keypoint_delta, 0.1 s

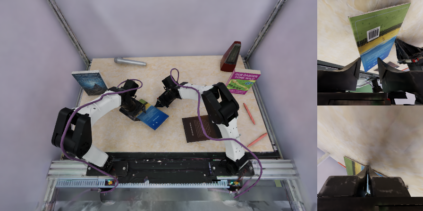R -40 851 475, -48 85 19, 63 49 -60, 0. L -128 786 376, 12 98 16, 58 -20 79, 47. Camera 863, -3 87 48, 100 4 0

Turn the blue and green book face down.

R498502493502504489503503489 L507487508499499500505499507
